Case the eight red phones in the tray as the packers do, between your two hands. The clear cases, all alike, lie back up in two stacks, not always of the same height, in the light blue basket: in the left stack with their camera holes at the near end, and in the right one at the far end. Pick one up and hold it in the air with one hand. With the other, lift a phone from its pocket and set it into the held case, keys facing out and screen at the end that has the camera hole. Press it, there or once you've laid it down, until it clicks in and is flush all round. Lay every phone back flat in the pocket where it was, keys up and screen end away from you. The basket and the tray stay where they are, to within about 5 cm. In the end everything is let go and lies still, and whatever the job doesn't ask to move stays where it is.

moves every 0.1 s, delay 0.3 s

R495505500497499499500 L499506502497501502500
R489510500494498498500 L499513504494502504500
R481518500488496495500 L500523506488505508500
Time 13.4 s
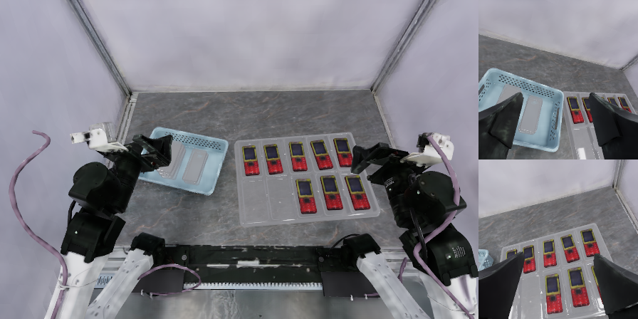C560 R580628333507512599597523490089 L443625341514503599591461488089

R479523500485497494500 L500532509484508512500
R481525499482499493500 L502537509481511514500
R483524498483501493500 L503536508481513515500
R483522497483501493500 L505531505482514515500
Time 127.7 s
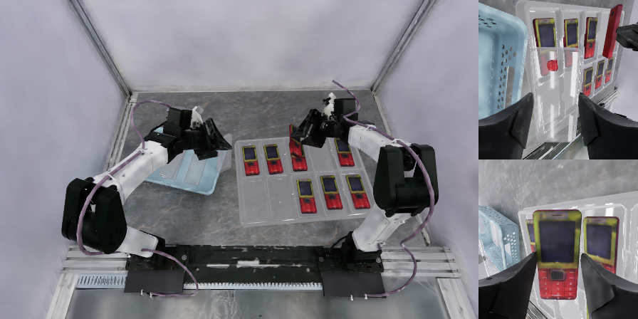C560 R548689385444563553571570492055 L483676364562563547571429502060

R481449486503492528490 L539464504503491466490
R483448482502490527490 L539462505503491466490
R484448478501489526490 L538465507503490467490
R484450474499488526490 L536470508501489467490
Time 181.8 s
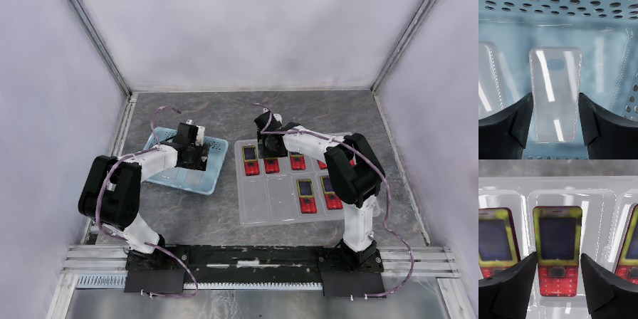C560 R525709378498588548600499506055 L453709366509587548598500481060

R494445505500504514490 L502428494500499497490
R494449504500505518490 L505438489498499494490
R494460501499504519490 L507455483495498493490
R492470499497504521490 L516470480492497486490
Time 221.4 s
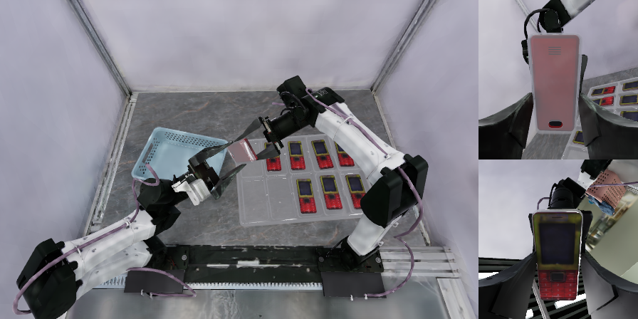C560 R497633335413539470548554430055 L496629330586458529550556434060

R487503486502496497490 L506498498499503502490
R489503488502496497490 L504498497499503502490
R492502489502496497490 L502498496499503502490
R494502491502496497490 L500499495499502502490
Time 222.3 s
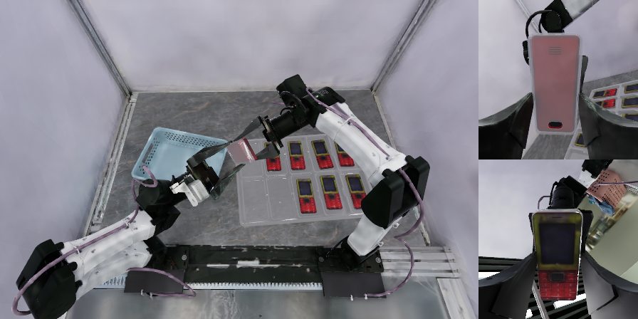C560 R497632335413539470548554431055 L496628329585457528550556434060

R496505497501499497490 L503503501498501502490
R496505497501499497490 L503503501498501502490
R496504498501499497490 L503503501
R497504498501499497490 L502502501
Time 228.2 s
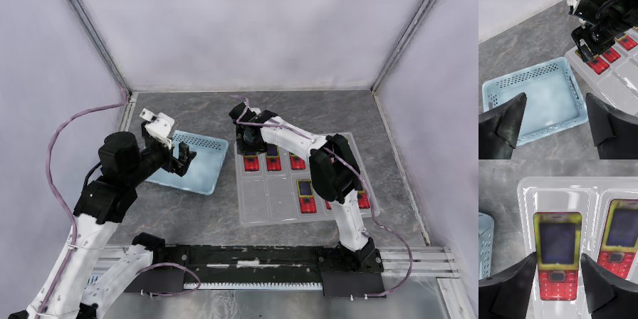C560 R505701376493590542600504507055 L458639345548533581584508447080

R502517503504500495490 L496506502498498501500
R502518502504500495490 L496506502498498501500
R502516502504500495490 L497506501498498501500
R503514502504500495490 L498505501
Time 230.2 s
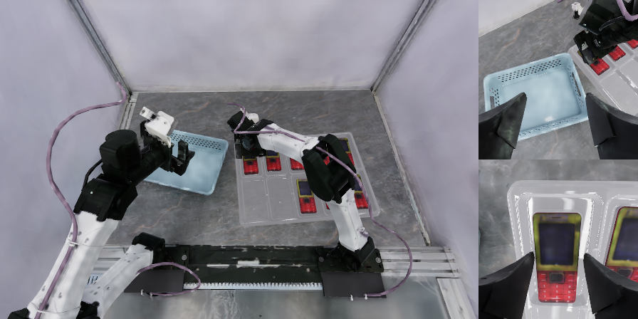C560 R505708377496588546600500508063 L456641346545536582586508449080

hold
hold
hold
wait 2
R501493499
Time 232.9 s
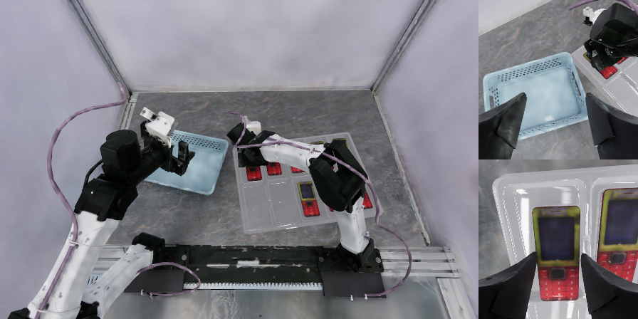C560 R507706368500586551600496506056 L456641346545536582586508449080

R547431464512501503506
R546437468513501503500
R547445469512500502500
R549449468512500501500
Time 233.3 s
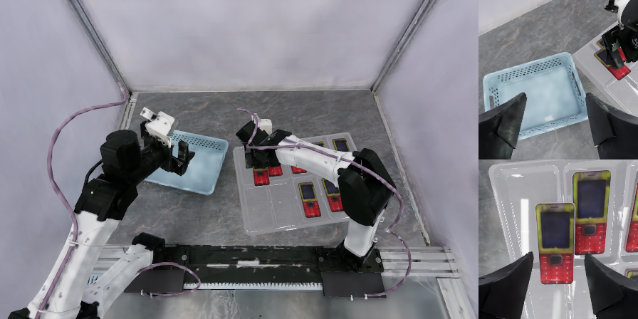C560 R516692360499584555600497505064 L456641346545536582586508449080

R550450468512500500500
R551450469512500500500
R549454471511500500500
R547460472509500499500
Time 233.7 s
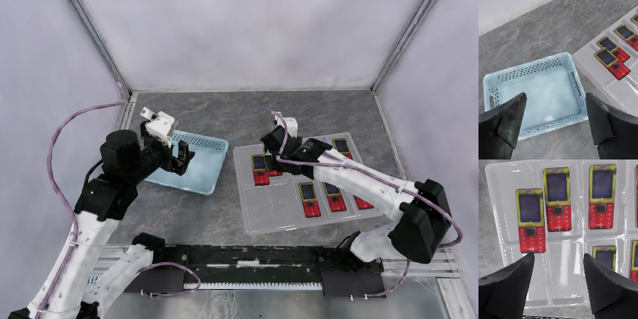C560 R531676351498576565600499504062 L456641346545536582586508449080

R541468475507500498500
R536474478505501498500
R528482482504500498500
R523486484502500498500
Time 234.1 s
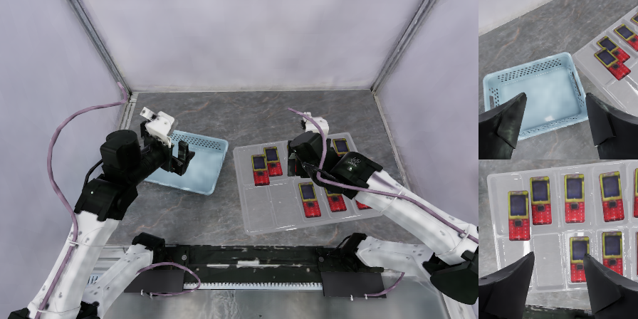C560 R544661343496566575600501504062 L456641346545536582586508449080

R515492489
R509495493
R504497496
R502496497
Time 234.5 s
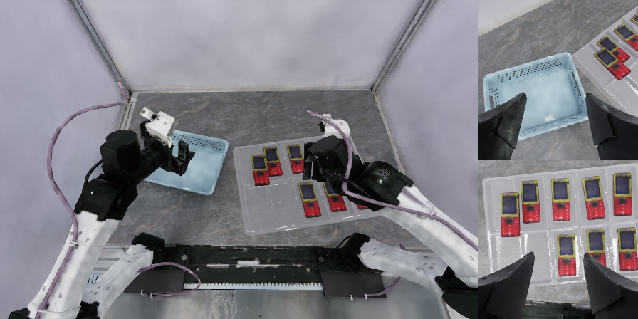C560 R552655338498562578600499504062 L456641346545536582586508449080

R502496497
R501496498
R501495498
R500495499
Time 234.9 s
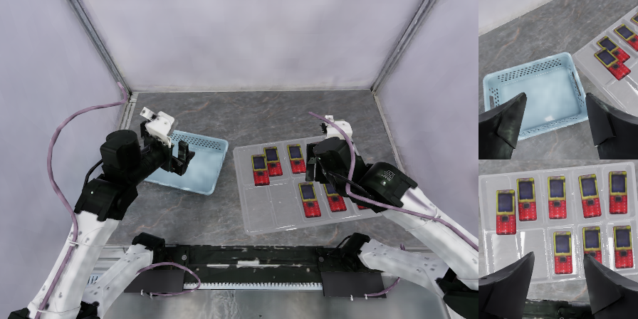C560 R553655337499563578600498504062 L456641346545536582586508449080

R499496499
R499496500
R498497500
R498497500
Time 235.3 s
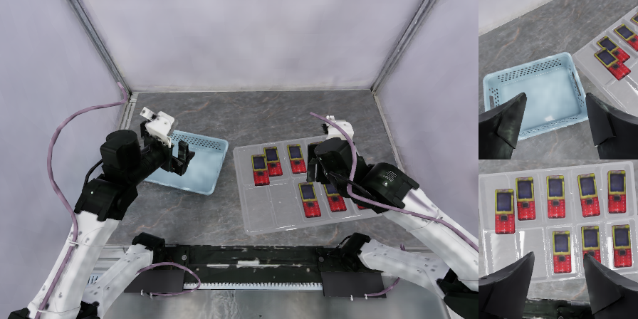C560 R554655337499563578600498503062 L456641346545536582586508449080

R497497500
R498497500
R498498500
hold
hold
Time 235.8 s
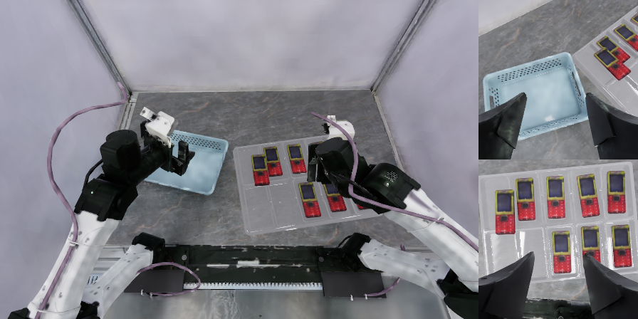C560 R554654337499563578600498503062 L456641346545536582586508449080

hold
R490503507498499500514
R481505514496499500514
R470510522493499500510
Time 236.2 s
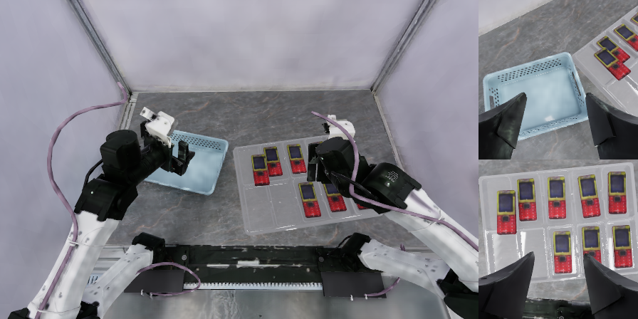C560 R554654337498563578600498504062 L456641346545536582586508449080

R464516526491499500500
R462516526492499501500
R462517526493500503500
R462518526494500504500
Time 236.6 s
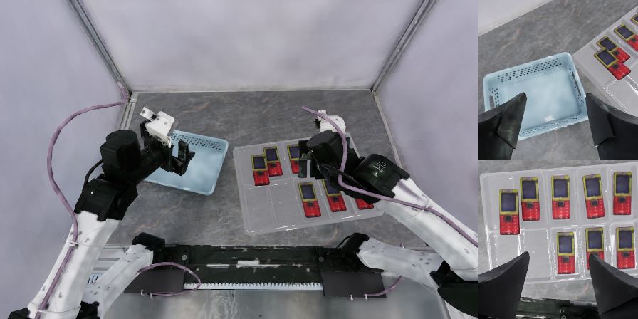C560 R549655340498567574600496505076 L456641346545536582586508449080

R462520527493501504500
R471516520495501504500
R472519519495501504500
R473522518495501504500
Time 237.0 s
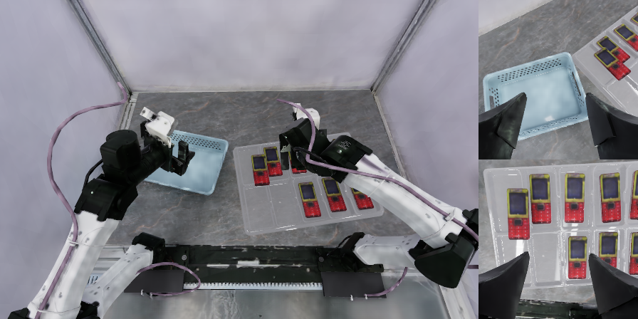C560 R539661348499574568600495507076 L456641346545536582586508449080

R468527522494501503500
R474523518495502503500
R476527516495502502500
R477527515495502503500
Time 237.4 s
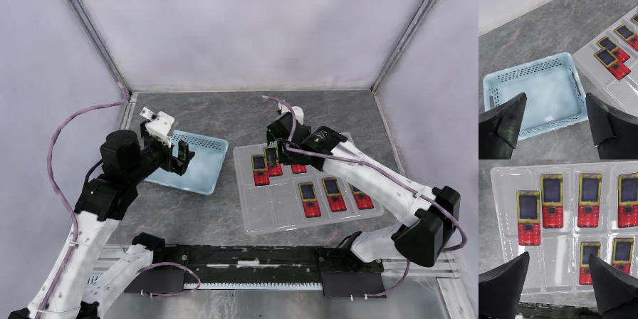C560 R531667353497578562600496509076 L456641346545536582586508449080

R473532519495502503500
R478528515496502503500
R479531514495502502500
R480528513496502503500
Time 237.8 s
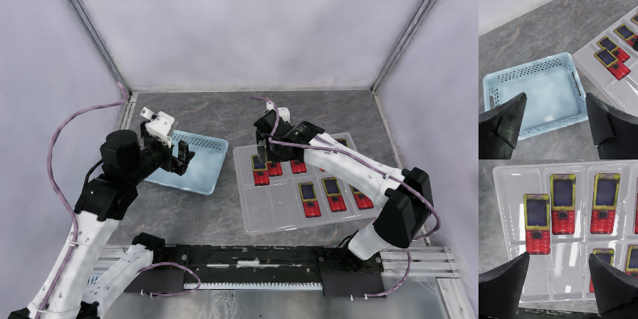C560 R524675357498582557600496509076 L456641346545536582586508449080

R478528515496502503500
R485523510497502502500
R489521508497502502500
R491518507498502502500
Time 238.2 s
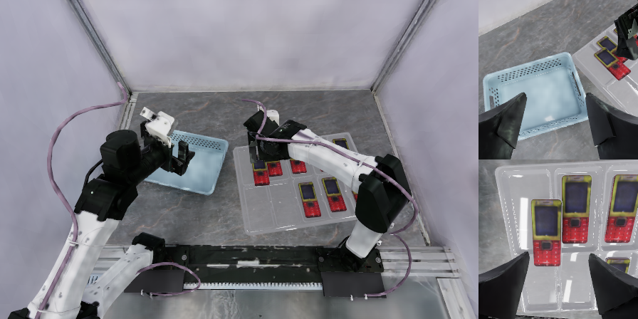C560 R518684361498585553600497509076 L456641346545536582586508449080

R490517508499502502500
R491519507498502502500
R493517505498502501500
R494515504499502502500
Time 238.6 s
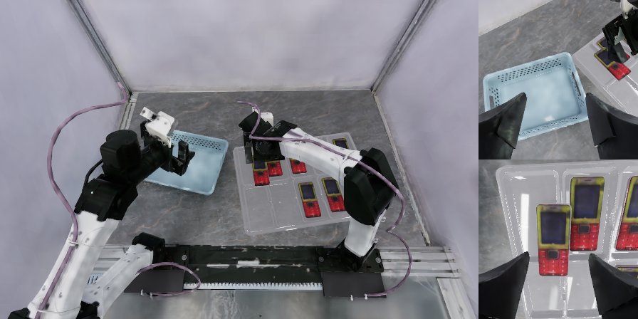C560 R515689363497587550600498509076 L456641346545536582586508449080

R495514504500503502500
R497514503500503501500
R499518501
R501519499
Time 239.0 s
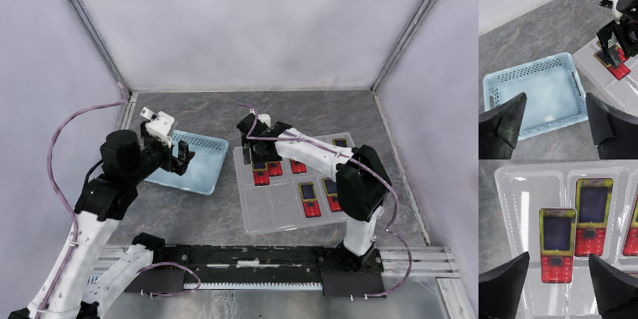C560 R514693364497587549600498509076 L456641346545536582586508449080

R501517498
R503516497
R504516497498502499500
R504516496498502499500
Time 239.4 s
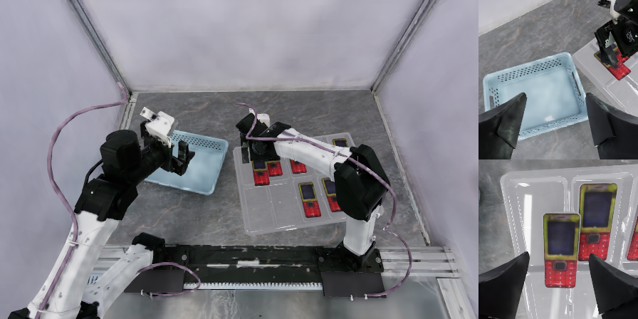C560 R512693365496586550600500509076 L456641346545536582586508449080

R504516496498502498500
R504514496498502498500
R502509498
R502504499
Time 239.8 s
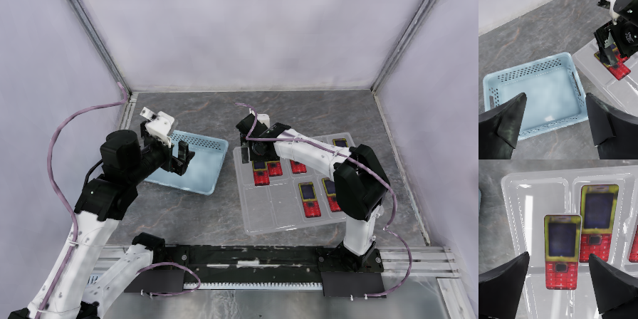C560 R512694365496586550600500508076 L456641346545536582586508449080

hold
R501498502
R501498501
R501498501
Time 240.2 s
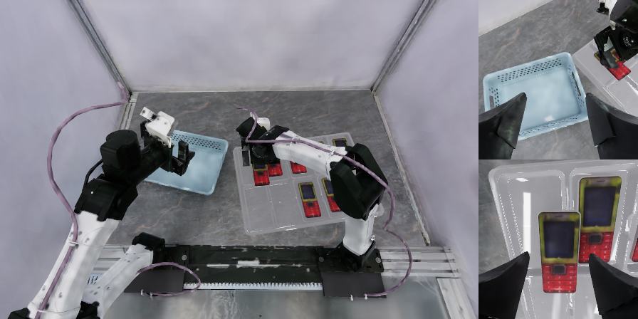C560 R513698364497588548600499507076 L456641346545536582586508449080

R501498501
R501498501
R501498501
hold
R500504498
R500508497
R500512496
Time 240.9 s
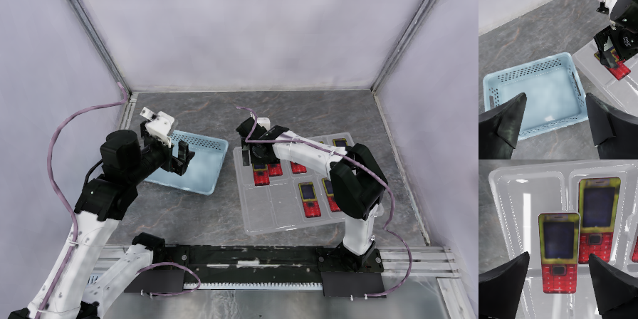C560 R513698365498587549600499507076 L456641346545536582586508449080

R500512496
R498510498
R497509499
R497510499
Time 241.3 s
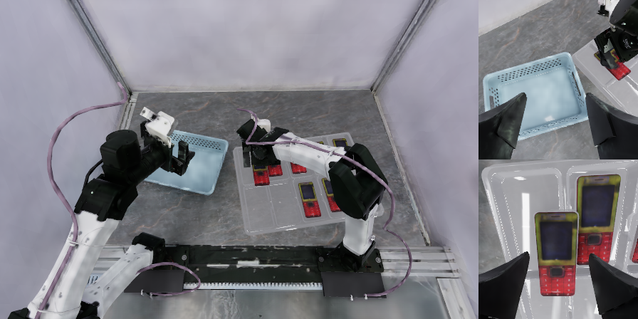C560 R514700364499587549600498506076 L456641346545536582586508449080

R497509499
R497509498
R497508499
R498508498
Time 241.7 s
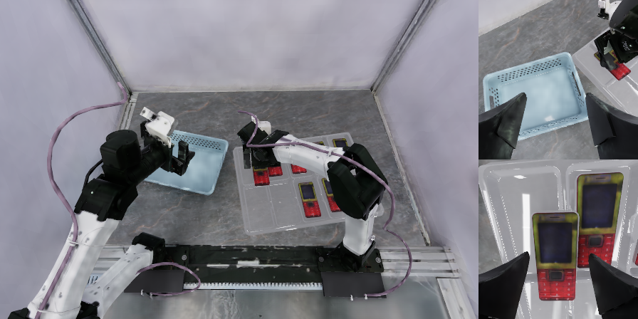C560 R514702364498587549600499506076 L456641346545536582586508449080

R498507497
R498506497
R498506497
R498505497
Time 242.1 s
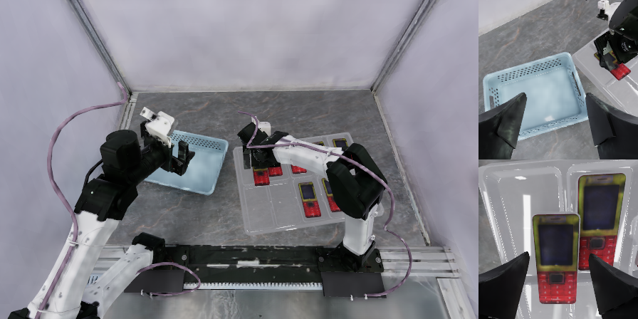C560 R514703364498587550600499506076 L456641346545536582586508449080

R498505497
R498503497
R498501498
hold
